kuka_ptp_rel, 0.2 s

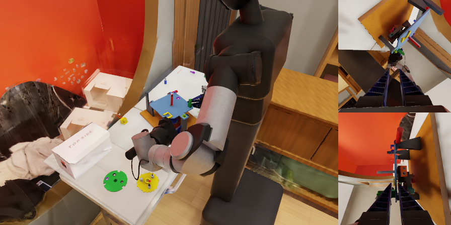R joints -18 -43 92 -85 -65 -63 -34, 244 -34 112, 77 64 0, 0 0 -100, 20. L joints 10 66 -21 -98 139 64 77, 190 177 168, 8 -93 -36, 68 -21 70, 29. Camera -172 843 942, 38 -62 -68, -85 -53 0

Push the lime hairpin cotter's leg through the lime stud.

R: PTP_REL {A1 0.18, A2 -5.66, A3 1.38, A4 -5.06, A5 0.98, A6 1.88, A7 -1.42}
R: GRIP(22.8)
L: GRIP(30.0)
